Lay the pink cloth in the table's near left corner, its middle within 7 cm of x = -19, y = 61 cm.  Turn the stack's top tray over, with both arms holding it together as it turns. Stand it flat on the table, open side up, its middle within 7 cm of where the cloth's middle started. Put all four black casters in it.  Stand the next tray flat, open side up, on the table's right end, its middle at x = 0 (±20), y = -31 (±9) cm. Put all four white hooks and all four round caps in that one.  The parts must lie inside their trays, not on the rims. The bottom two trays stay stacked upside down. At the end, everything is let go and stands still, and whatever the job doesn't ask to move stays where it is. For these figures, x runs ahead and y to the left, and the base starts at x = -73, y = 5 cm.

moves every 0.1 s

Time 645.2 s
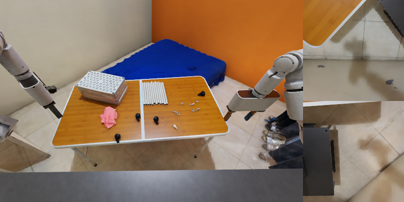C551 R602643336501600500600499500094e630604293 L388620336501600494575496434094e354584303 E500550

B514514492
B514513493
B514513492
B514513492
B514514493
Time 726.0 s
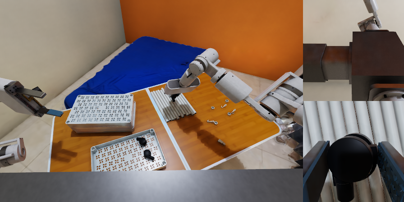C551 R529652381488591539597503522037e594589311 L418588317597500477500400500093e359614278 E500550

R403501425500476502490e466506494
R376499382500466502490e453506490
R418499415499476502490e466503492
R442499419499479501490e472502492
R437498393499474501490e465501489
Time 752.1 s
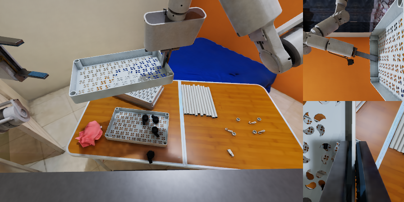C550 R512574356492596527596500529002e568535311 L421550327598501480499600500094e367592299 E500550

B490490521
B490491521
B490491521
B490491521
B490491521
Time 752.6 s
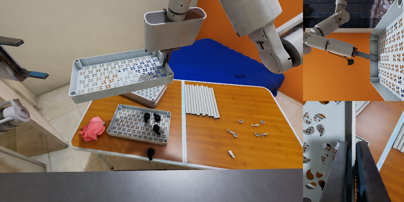C550 R512573358492596527596500529002e568534313 L421549329598501480499600500094e367591301 E500550

B490491521
B490491521
B489491521
B489490521
B489490521
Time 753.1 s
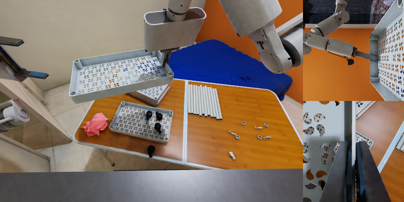C551 R511575356492596527596500528002e566536311 L419551327598501479499600500094e365593299 E500550

B490490520
B490491520
B490491521
B490491521
B492493515
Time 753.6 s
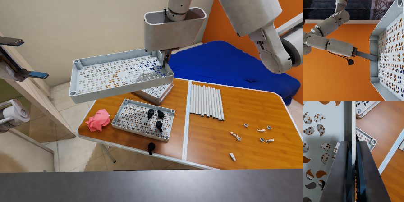C551 R512577358492596527596500529002e567538313 L420553328598501480499600500094e366595301 E500550

B495496510
hold
hold
hold
hold
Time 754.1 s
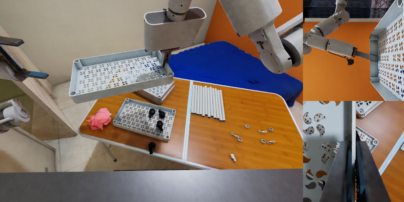C551 R512577358492596527596500529002e568539313 L421553329598501479499600500094e366595301 E500550

hold
R503502503499501501499e503502502
R511508512497501504499e512509507
R523516525495502507499e524517512
R537527536494503509499e535527516
R552538544493505512499e546536517
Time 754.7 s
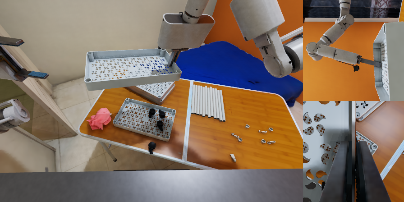C551 R523585370481596520596513526002e580547317 L420553329598501480499600500094e366595301 E500550

R569550549493508513499e556544514
R588561549494510512499e563549508
R607571544495512510499e568553499
R625578535497515508499e572554489
R642582520499516504499e575552478
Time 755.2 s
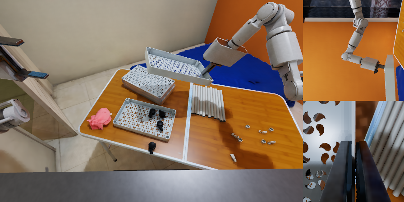C551 R578620393468593518595532505002e613572318 L421553329598501479499600500094e366595301 E500550

R655581503500516499499e574547469
R592546496500510498499e542525479
R594539486501509496499e540520475
R635548473502511491499e554523462
R596534476500509493499e537513473
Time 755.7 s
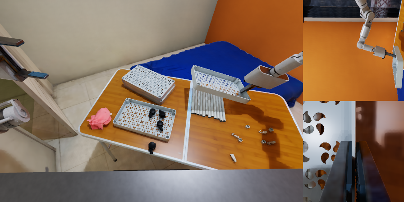C551 R641648387480595525596524486002e642588303 L421553329598501479499600500094e366595301 E500550

R588523471500507492499e532508473
R617522459501507488499e540507464
R625516449500508485499e541503461
R600504455500506487499e532499467
R572499465499504489499e523496476
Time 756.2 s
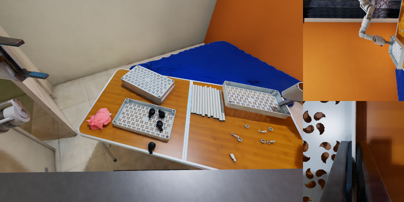C551 R693654368503596527597504476002e658590288 L421553329598501479499600500094e366595301 E500550

R541498479499502493499e513497486
R515499492e504499495
R503500499
hold
hold
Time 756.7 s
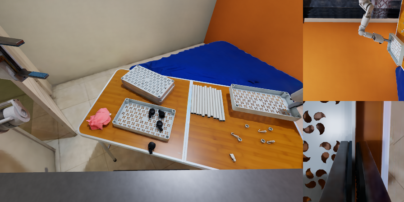C551 R700653364508596527597499475002e661589284 L421553329598501479499600500094e366595301 E500550

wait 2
R499506498
R499511497
R499514497
R499515497
R500514497500500501499
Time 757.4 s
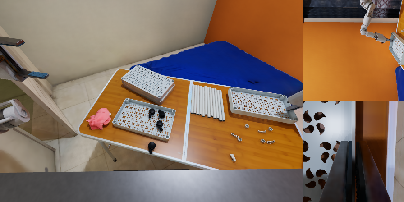C551 R700659363508596527597499475002e661592283 L421553329598501479499600500094e366595301 E500550

R500513497
R499513498
R499514499
R500509500500500500521
R500503500500500500521
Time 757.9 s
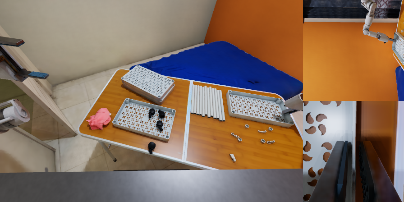C551 R700665362507596527597500475015e660594282 L421553329598501479499600500094e366595301 E500550

R500500500500500500513
hold
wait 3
R500486500
R500472500
R501458501500500500524
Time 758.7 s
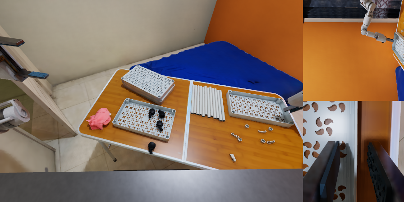C551 R699657363506596527597501475027e662591282 L421553329598501479499600500094e366595301 E500550

R501449500500500500524
R501445500501500500514
R501446500
R501469500
R501491501
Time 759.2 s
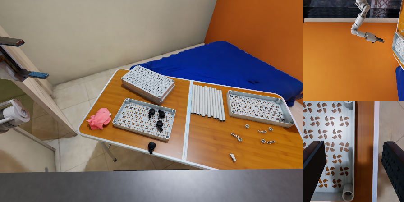C551 R700634363507596529597501475046e665581284 L421553329598501479499600500094e366595301 E500550

R500501500
hold
hold
R497500500499496499500e501500499
R491503499498486495500e503501495
R481507496496473491500e506503488
